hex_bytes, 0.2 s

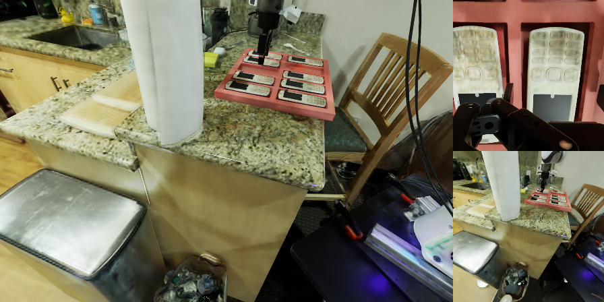R 158 305 876, 2 100 1, -31 1 -95, 88. Camera 335, 4 66 75, 100 -6 0

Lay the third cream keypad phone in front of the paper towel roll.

8037FC7FF800800800005
